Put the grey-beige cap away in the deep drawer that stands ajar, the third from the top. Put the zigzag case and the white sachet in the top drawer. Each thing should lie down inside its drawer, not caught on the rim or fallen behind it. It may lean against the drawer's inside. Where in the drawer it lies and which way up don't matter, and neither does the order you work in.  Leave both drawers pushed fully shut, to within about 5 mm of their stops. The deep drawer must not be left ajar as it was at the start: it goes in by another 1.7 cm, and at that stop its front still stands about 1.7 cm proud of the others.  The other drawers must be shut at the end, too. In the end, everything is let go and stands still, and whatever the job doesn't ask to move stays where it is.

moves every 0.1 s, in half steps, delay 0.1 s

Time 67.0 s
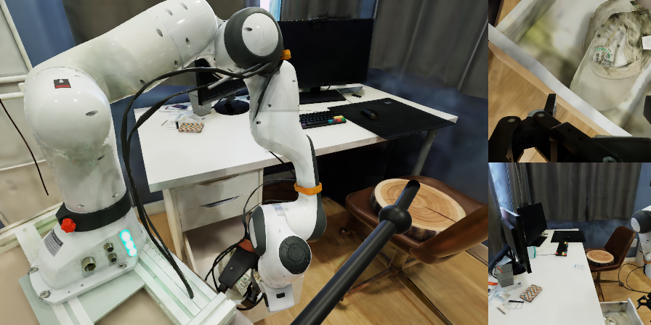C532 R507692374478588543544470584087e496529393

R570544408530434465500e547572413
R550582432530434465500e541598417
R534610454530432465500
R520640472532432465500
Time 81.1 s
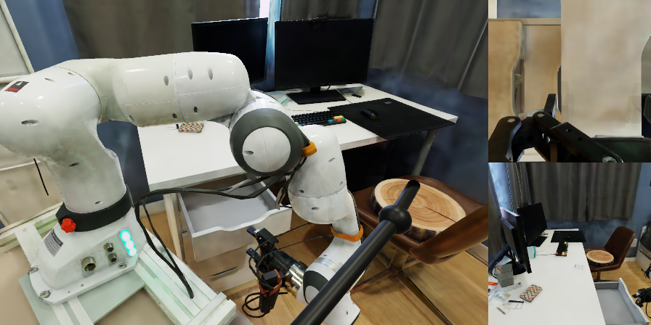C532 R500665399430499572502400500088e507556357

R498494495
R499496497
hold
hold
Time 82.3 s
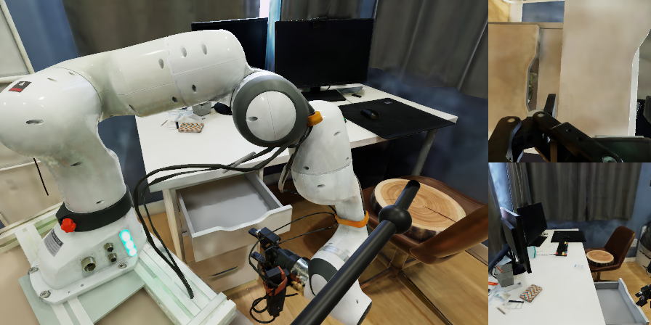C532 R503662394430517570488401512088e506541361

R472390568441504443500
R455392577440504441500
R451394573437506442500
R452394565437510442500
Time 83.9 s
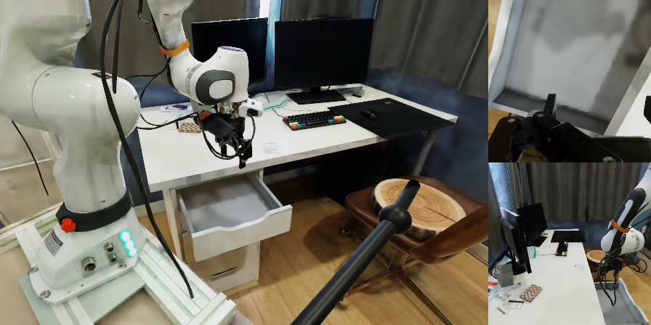C532 R486622439500600503433497574088e441468383

R378492640516536487500
R389498638516536487500
R394502642514536486500
R399506646514536486500
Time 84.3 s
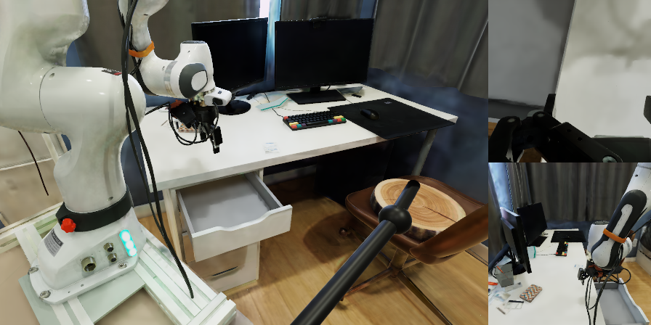C532 R466621460507599509444496583088e433469388

R399508651515536489500
R400510654515534489500
R407512657514534486500
R414512661512536486500
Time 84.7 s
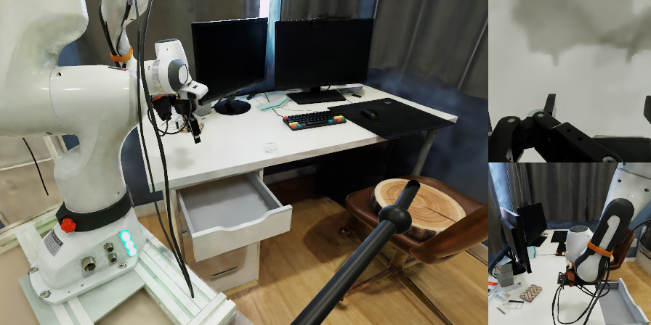C532 R449621481513598514457493590088e423474398

R423514667516544483500e402578581
R430514675518550482500e394592580
R443516675519554480500
R450518679520556478500
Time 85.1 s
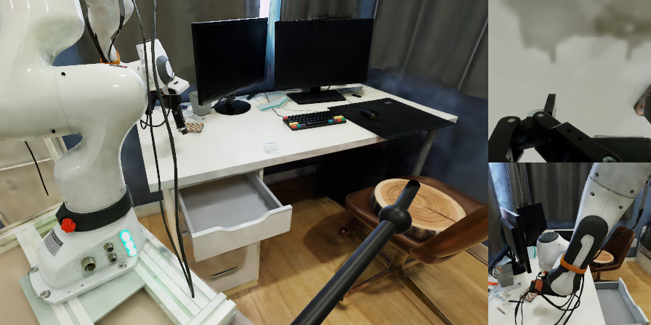C532 R436622503523596517474489596088e410483408

R457518662519552480500
R461520646518546482500
R470518609514534486500
R477514581512526492500
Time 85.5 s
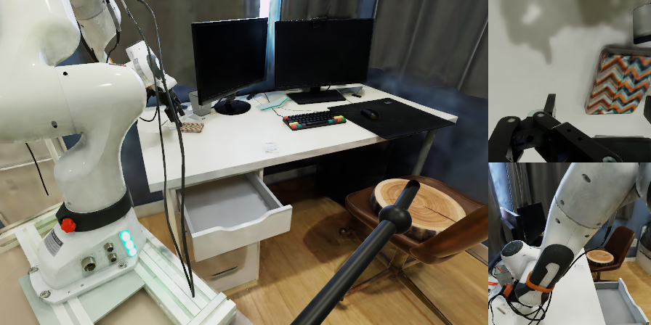C532 R430624524536592517494484598088e398497417

R486508550508518497500
R490502529506514500500
R489498515506510502500
R489498506505510504500
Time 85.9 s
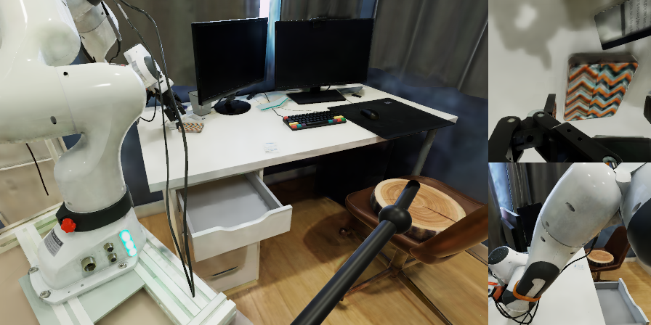C532 R429626532541589518499481598088e394505420

R486498503502508505500
R487498501502508505500
R487498501503506503500
R489500500
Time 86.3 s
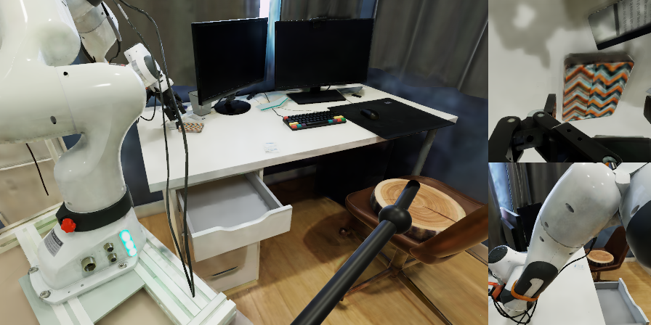C532 R429625533540590518501480598088e394506421

R494502498
hold
hold
hold
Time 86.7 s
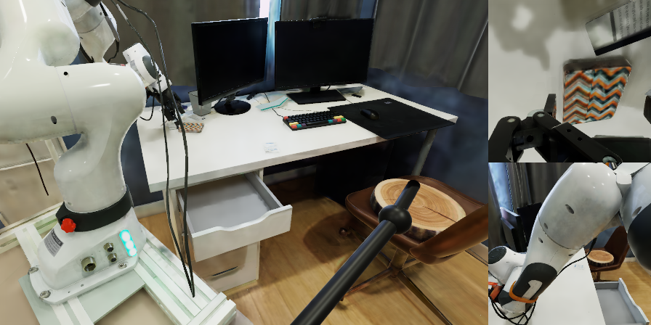C532 R427626533540590518503479598088e393506420

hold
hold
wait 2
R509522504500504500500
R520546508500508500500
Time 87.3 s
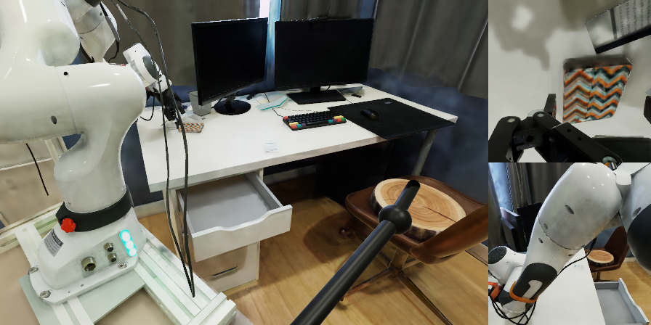C532 R428626533540590518503479598088e393507421

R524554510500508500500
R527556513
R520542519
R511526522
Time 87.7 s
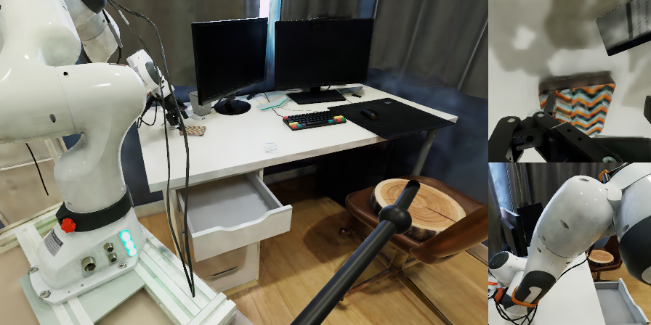C532 R431632532542589515506480598088e393510422

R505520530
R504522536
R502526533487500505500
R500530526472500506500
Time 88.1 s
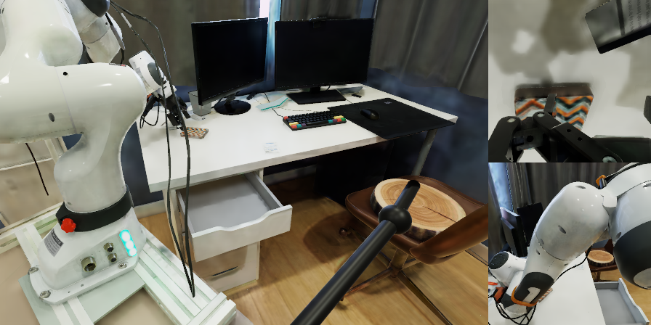C532 R432632534542589516507480598088e394513424

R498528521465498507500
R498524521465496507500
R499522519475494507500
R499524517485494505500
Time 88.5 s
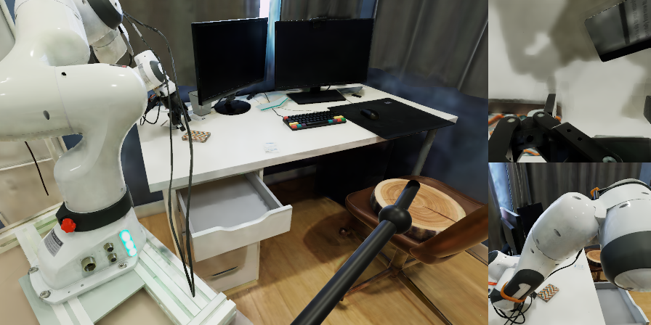C532 R432635535541591501509495599088e398519428

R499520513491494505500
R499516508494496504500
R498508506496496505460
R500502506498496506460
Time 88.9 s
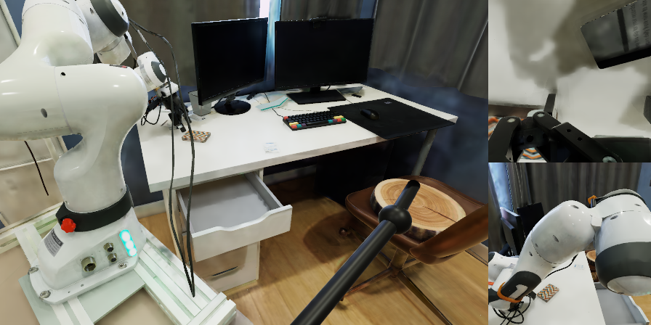C532 R432637536541591498508499600086e400523430

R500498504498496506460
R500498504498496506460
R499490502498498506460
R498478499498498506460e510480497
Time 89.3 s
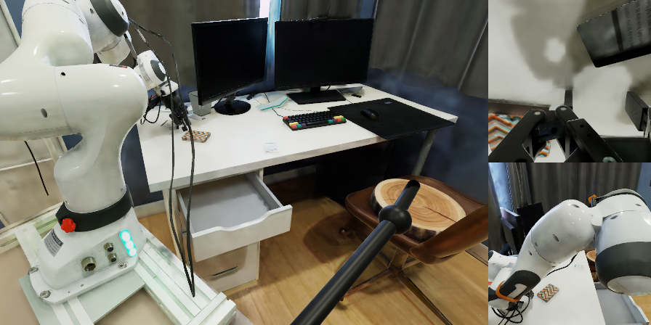C532 R431636536541591498508499600053e400523430

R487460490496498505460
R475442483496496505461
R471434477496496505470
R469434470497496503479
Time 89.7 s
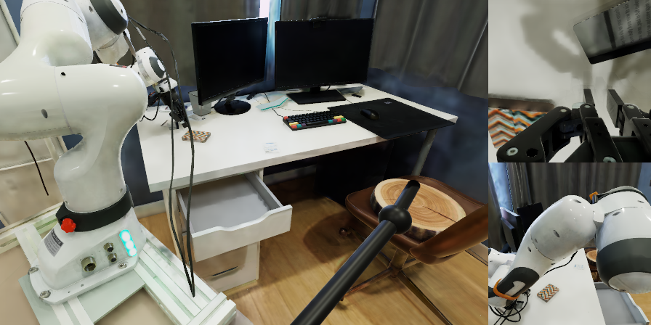C532 R429632537541591498508498600016e400521429

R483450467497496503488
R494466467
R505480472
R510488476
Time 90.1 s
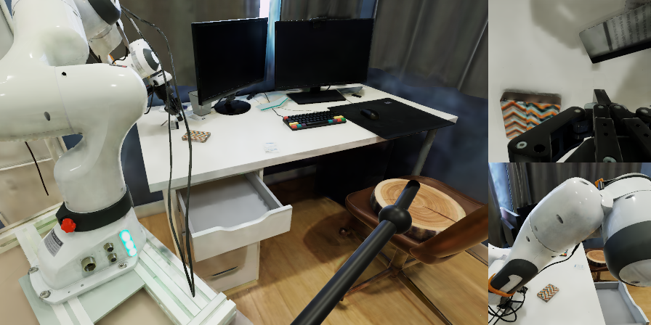C532 R425626535539592498508498600000e398515427

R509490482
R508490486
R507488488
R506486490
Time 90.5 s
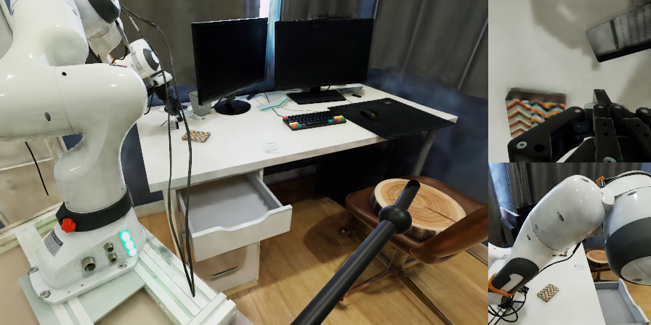C532 R425626534539592497508499600000e398514426

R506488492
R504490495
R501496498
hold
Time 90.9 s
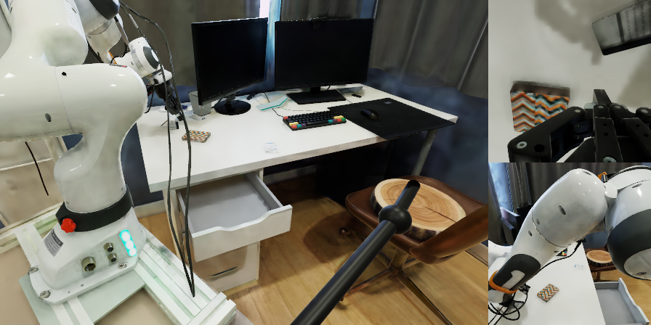C532 R426624532540592497507500600000e398512426

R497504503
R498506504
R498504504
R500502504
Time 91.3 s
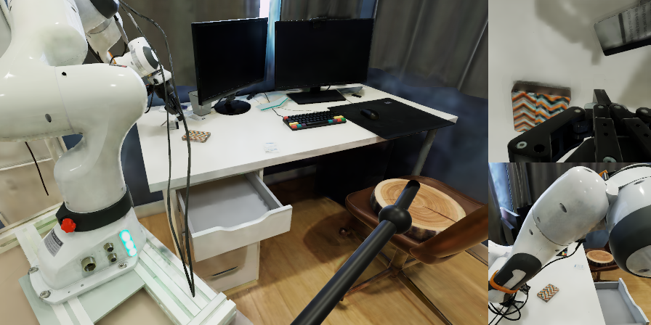C532 R426624532539592497506500600000e398512425

R502502505
R502502505
R502502505
R502502505
R518504462505504509540
R531506420512506518540
R553508388519510527540
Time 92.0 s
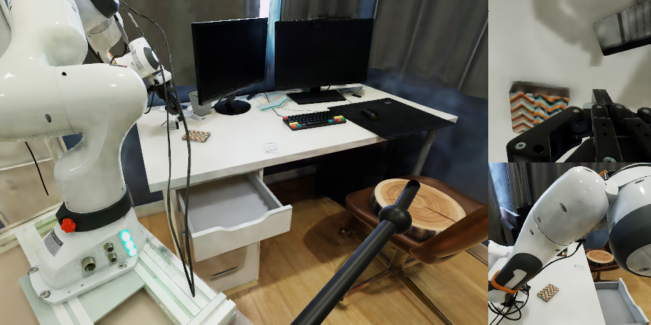C532 R427625532538592499506498600007e399510425

R562502365520512536540
R559494377523514544540
R555490397524514547540
R546486424523512544540
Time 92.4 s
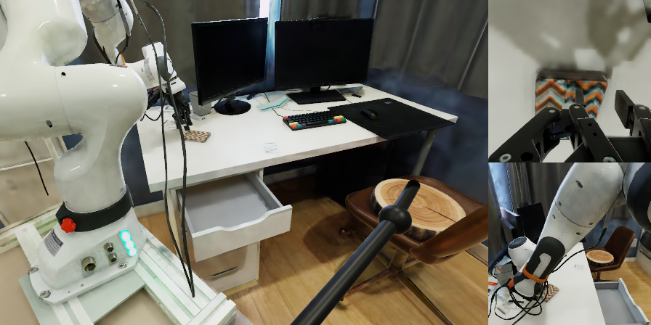C532 R438628519525596509512488599041e405497419

R543484444522510537540
R531486461516508528533
R520488473511506520525
R508492482505506513516
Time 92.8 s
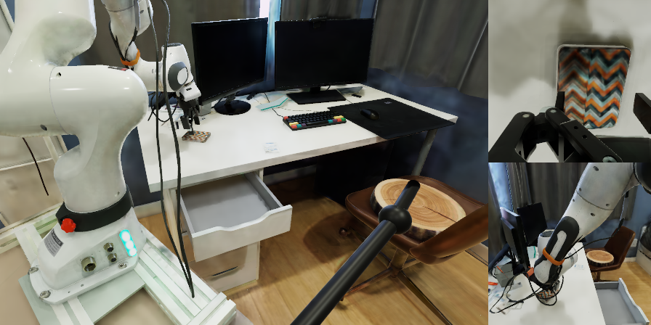C532 R445627512509598518518480596076e418489416

R501494487503504508507
R497496490500504504500
R499498491
R503498493
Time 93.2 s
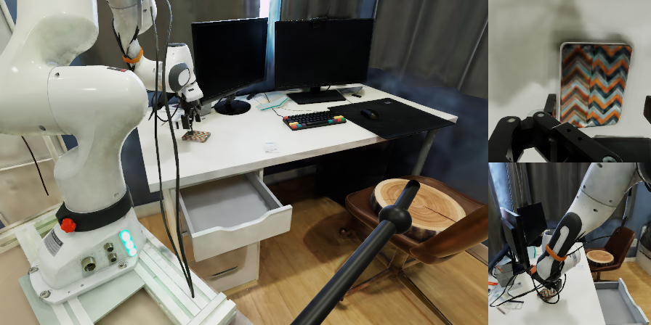C532 R445627511506598520519479596088e421487415

R506498492
R505498493
R505498493
R504498495
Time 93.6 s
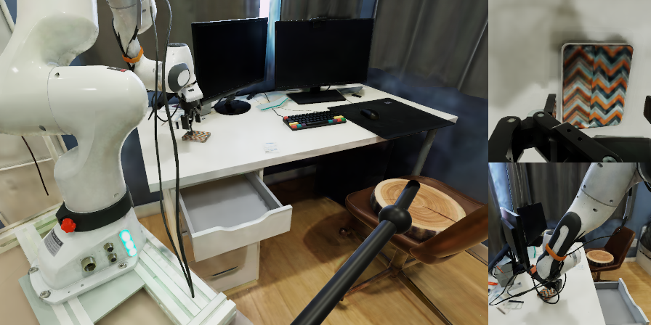C532 R445627511505598520521479596088e421487415

R503498497
hold
hold
hold
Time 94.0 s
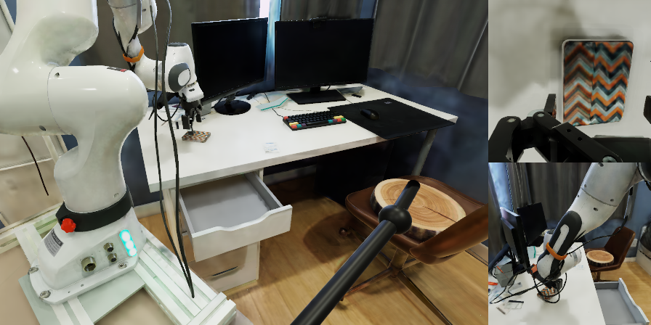C532 R446626510505598520521479596088e421487414

hold
hold
hold
hold
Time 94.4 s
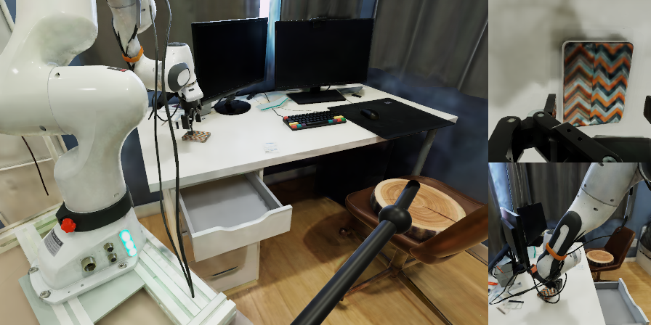C532 R445626510505598520521479596088e421487414

hold
R497524503
R494548508500504500500
R494558510
R495562513
R499550523
